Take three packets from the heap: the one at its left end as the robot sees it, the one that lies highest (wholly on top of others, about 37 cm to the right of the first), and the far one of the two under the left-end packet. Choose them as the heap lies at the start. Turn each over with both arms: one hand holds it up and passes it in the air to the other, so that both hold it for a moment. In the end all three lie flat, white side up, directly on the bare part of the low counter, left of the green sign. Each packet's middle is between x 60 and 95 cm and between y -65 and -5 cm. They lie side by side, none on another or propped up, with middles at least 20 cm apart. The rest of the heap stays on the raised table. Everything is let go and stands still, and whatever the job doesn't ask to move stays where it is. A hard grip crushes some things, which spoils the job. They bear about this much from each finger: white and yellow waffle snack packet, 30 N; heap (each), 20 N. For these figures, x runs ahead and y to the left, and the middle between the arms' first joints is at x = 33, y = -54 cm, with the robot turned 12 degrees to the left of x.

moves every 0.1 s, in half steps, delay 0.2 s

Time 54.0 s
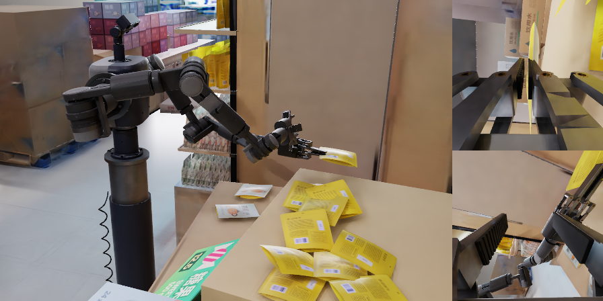C519 R565628690535512593524595479063e472567602 L597658698585498447498600492005e472661805

L376438573492506471500e460510622
L369442560490510475500e458502614
L375450550489510480500e463496597
L398462536491510486500e471494572
L438480522495508494500e483494545
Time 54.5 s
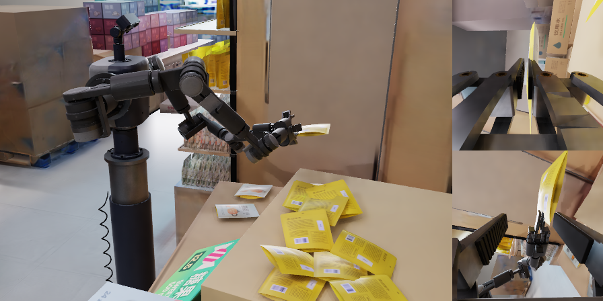C519 R565628690535512593524595479063e472567602 L572641716580473447522596483005e464665832

L476496509e492498519
L494500502
hold
hold
hold
